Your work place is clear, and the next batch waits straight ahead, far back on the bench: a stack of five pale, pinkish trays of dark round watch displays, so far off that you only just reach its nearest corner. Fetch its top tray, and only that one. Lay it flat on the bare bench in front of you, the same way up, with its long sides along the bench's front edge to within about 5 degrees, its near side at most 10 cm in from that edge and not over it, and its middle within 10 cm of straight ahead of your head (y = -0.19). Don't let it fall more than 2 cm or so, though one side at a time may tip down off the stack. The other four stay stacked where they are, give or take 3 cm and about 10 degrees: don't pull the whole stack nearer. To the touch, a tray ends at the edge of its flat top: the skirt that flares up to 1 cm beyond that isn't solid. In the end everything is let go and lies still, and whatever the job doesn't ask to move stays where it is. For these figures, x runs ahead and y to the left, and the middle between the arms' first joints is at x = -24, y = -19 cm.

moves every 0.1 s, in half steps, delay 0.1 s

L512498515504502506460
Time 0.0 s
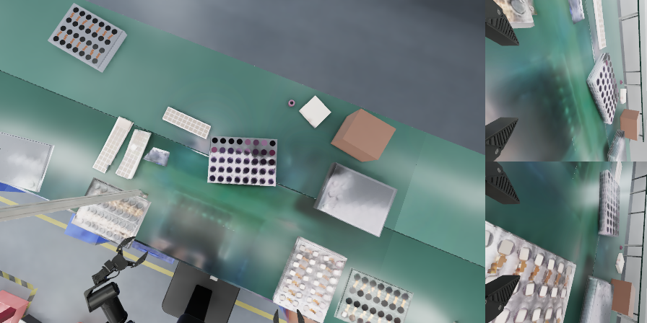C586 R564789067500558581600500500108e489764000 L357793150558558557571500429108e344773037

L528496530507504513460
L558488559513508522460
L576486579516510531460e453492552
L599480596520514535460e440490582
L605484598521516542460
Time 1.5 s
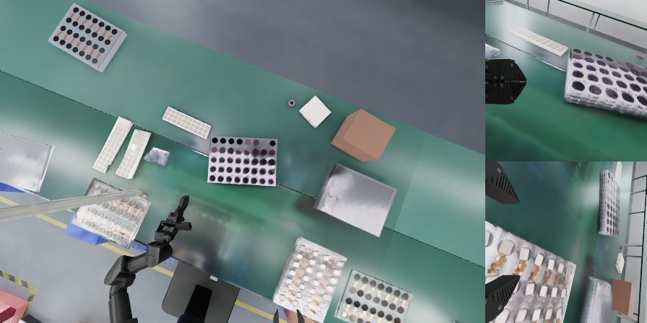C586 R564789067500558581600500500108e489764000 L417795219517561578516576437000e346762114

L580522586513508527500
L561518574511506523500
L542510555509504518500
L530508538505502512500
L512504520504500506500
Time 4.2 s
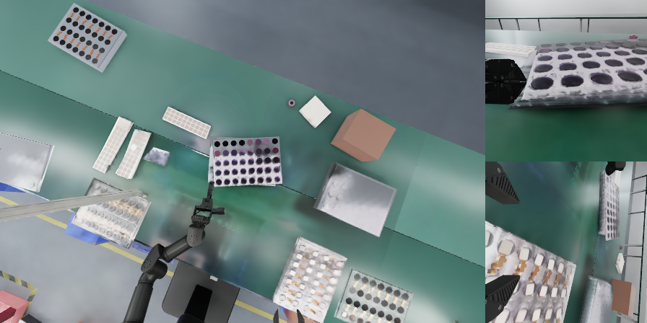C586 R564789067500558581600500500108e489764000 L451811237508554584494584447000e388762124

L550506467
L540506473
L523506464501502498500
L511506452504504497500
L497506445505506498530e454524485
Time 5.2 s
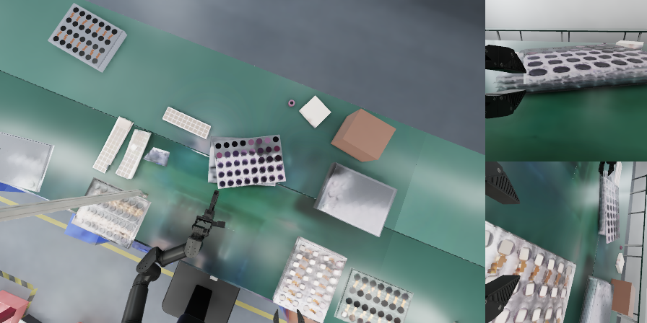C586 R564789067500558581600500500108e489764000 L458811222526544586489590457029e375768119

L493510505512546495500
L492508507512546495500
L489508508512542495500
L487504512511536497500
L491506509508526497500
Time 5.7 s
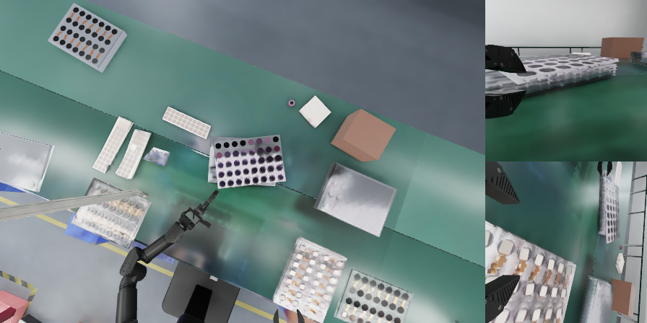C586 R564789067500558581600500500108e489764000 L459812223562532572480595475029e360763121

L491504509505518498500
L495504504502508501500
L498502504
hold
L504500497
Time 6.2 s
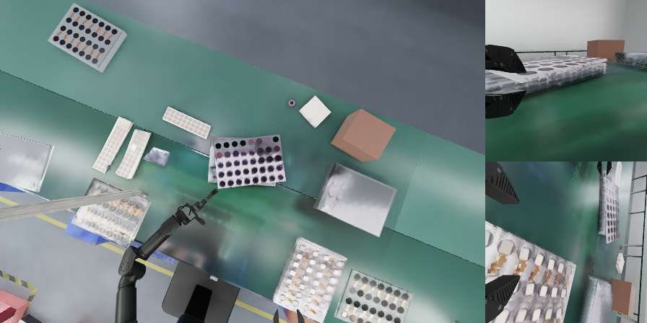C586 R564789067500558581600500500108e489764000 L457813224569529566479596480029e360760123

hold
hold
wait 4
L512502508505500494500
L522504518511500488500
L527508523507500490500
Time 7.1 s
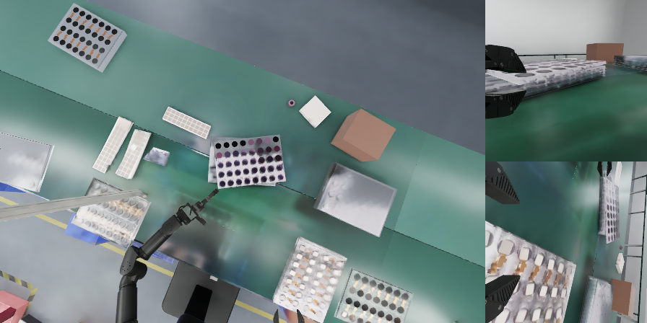C586 R564789067500558581600500500108e489764000 L460813225571525566482597483029e363760124

L519508528505500496500
L520500531
L520502531
L519500528
L519500525
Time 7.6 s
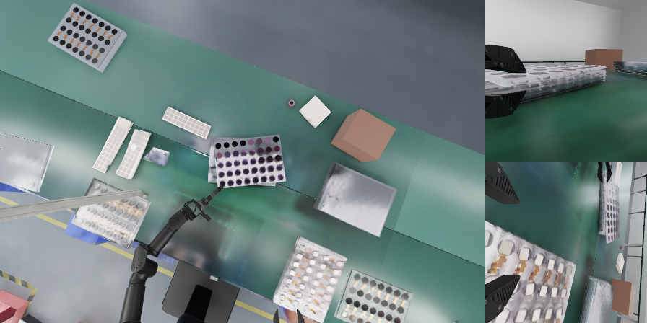C586 R564789067500558581600500500108e489764000 L467814231572520566485598486029e377759127

L507500517499498502471
L498498508499498502471
L493498505500498500479
L494502504500498500482
L494502504500498500482
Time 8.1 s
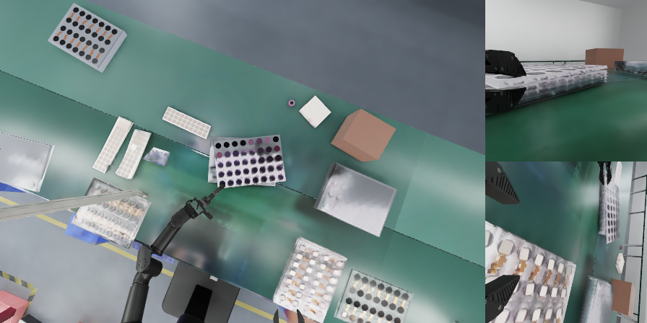C586 R564789067500558581600500500108e489764000 L469814233572521567485598486019e383757129

L494502504500498500482
L494502504
L494502504
L495502504
L496502503
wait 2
L496494498505500494490
L495488497512500486490
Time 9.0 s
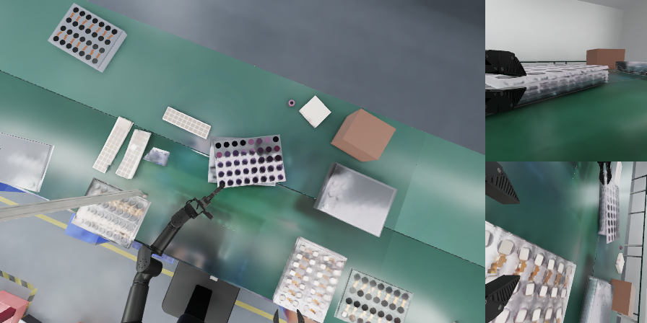C586 R564789067500558581600500500108e489764000 L468813233571519568486598487019e383758128

L494484490515502483483
L497480485515502483485
L487470469514504485487
L475464456514504487489
L475462431508508488490
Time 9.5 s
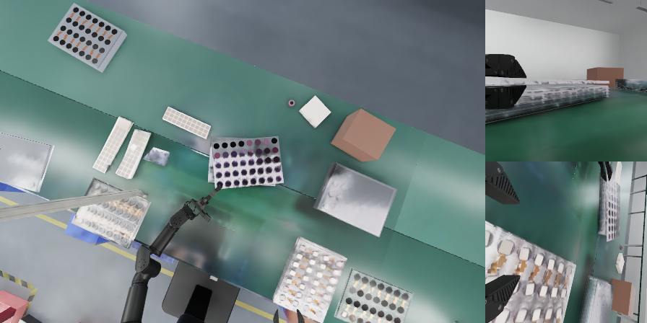C586 R564789067500558581600500500108e489764000 L463810231572503569497600499011e377760126

L488458409505514489490
L484468382502520492490
L473470372501520494490
L469470367503518495490
L471470367501518494490e406486443
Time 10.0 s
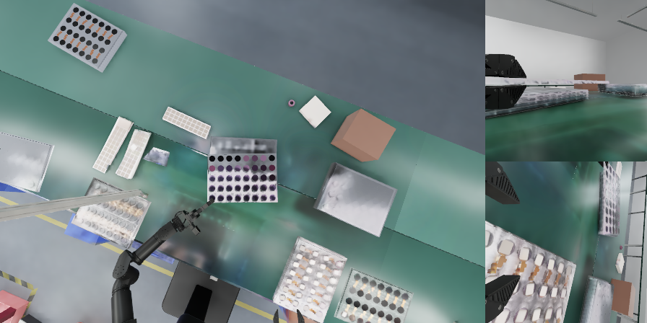C586 R564789067500558581600500500108e489764000 L452806207579500562500600501011e348762115

L471470367501520494490e415478446
L468470369501520494490
L465470370500518496490
L466472368499518497490
L467474366499520497490
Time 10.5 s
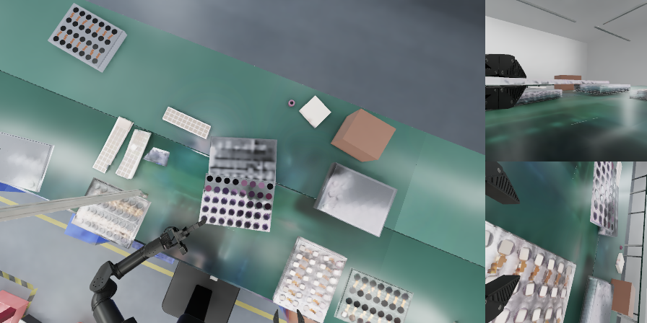C586 R564789067500558581600500500108e489764000 L441803175587501550499600500011e326752104

L467474366499520497490
L467480366498518499490
L465482366497518501490
L465482366496518500490
L466480368496518500490
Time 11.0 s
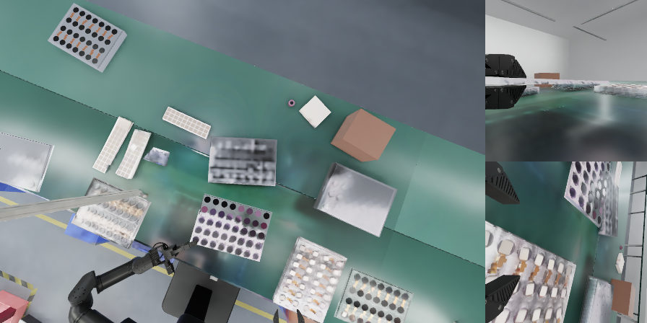C586 R564789067500558581600500500108e489764000 L429801144593505537495600500011e314732100

L472482387496516500490
L477484403496514500490
L486484430497510496490
L492484444497506496490
L501484471
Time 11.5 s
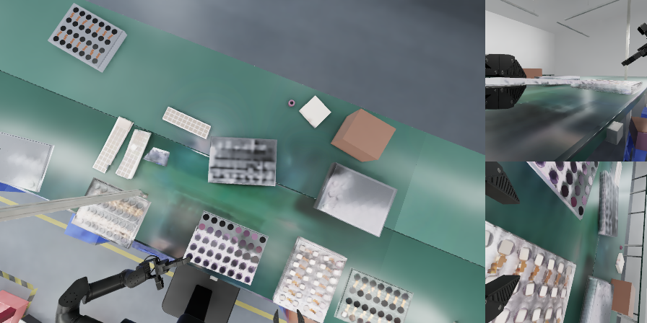C586 R564789067500558581600500500108e489764000 L421800122596509527491600498011e312719101

L507484486498502495490
L511484492499502493490
L511484492501502494490
L510484494501502494490
L510484494499502493490
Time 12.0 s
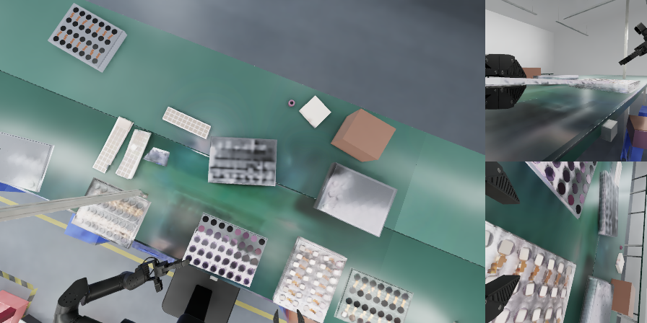C586 R564789067500558581600500500108e489764000 L420800120596510526491600498011e312718101

L507488495
L504492500
L503496499
L503496499
hold
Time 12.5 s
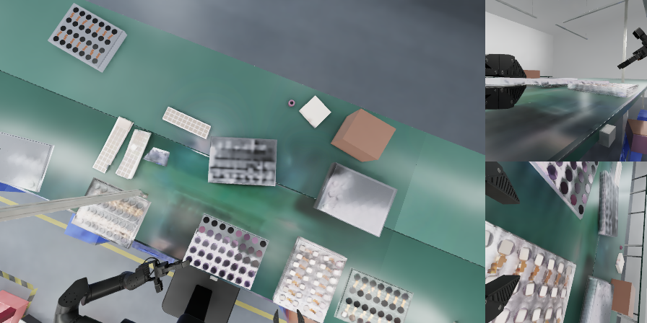C586 R564789067500558581600500500108e489764000 L421798119596507525493600498011e312718101

hold
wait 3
L500522496498498508490
L502542492496496516490
L500562491493496523490
L501566489492496525490
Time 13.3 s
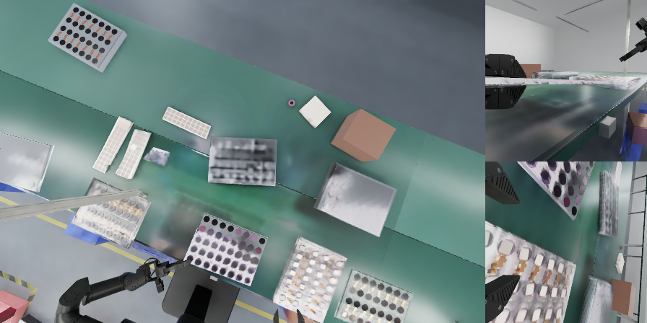C586 R564789067500558581600500500108e489764000 L422804119595515527486599496011e312720100

L499566493491498527490
L491576495490498533488
L491566500492498529485
L493554501493500523482
L490534502495500515480
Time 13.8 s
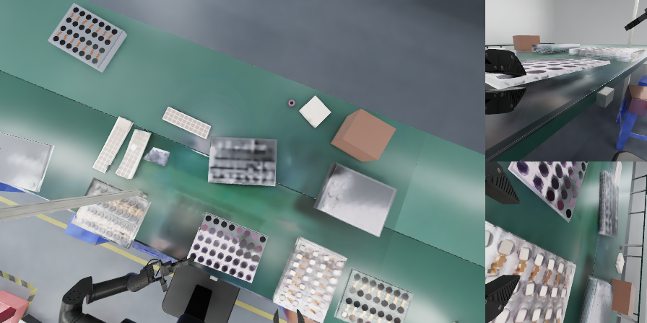C586 R564789067500558581600500500108e489764000 L423817117590536526466593490022e312724100

L488520501498498508478
L488516501499498506478
L488516501499498506478
L488516501499498506490
L488516501499498506490
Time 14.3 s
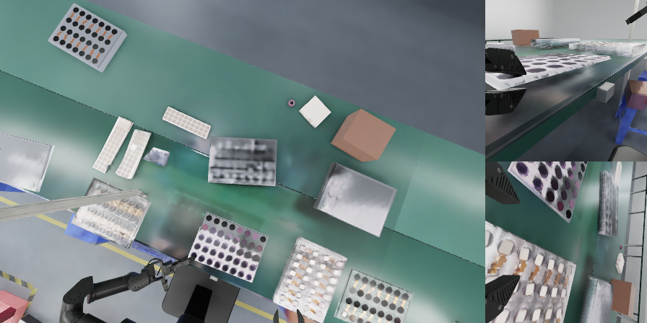C586 R564789067500558581600500500108e489764000 L423819117589538526463592489023e312724099

L489514499
L489512499
L492508498
L494506499
L496504500
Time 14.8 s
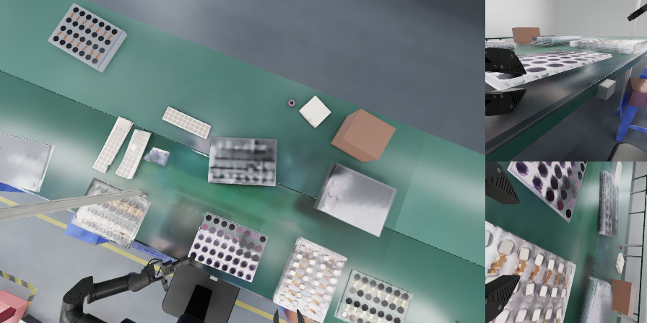C586 R564789067500558581600500500108e489764000 L422820117588540526462592489024e312724099

L497504501
hold
hold
L493496496498500499514
L485494495
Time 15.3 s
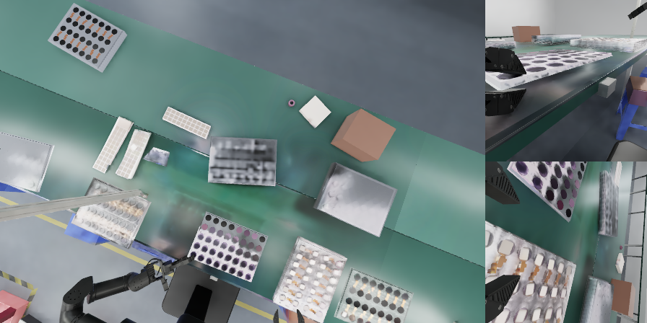C586 R564789067500558581600500500108e489764000 L421821117587541526461591488025e312724100

L478490491
L471494485500502500496
L471494485500502500494
L474490489501500498495
L481466493
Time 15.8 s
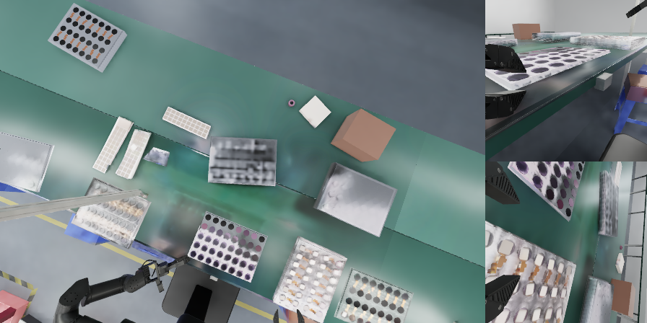C586 R564789067500558581600500500108e489764000 L414820116587542526459591488030e312717101

L487448491
L494448490
L500454491
L505470496
L510482498
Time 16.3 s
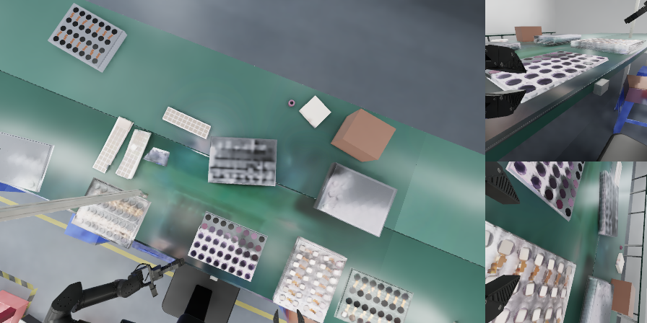C586 R564789067500558581600500500108e489764000 L408813114587543526459590488029e313706103

L512488499
L513488502
L513488500
L513488500
L509490500
L506494501
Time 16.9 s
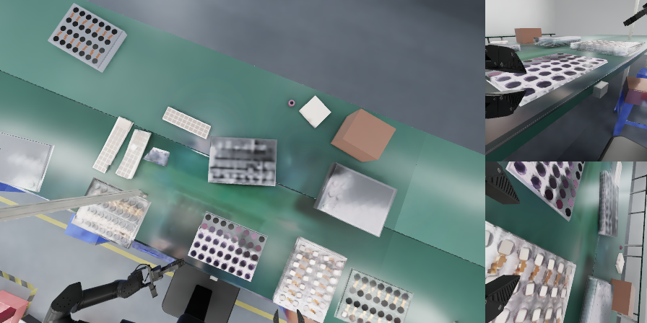C586 R564789067500558581600500500108e489764000 L409811114587541526460591488029e313706103

L504496500
hold
hold
hold
hold
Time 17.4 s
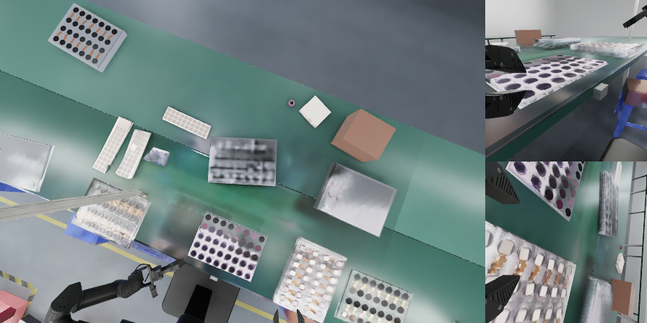C586 R564789067500558581600500500108e489764000 L410811114588541526461591489029e313706103

hold
hold
hold
hold
hold
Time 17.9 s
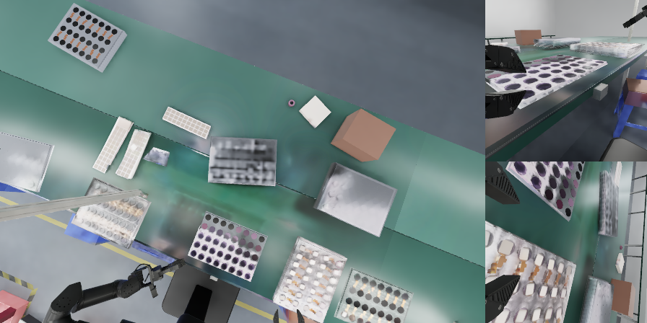C586 R564789067500558581600500500108e489764000 L410811114588541526461591489029e313706103

hold
hold
hold
hold
hold
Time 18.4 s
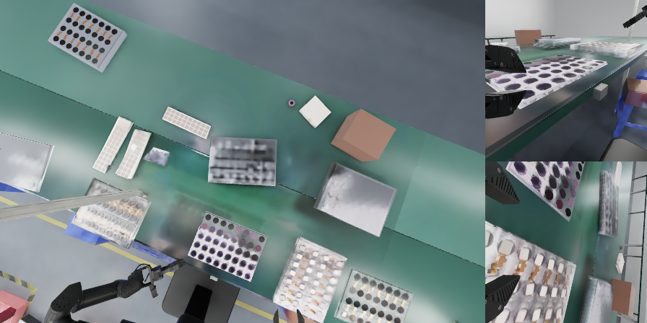C586 R564789067500558581600500500108e489764000 L410811114588541526461591489029e313706103

done
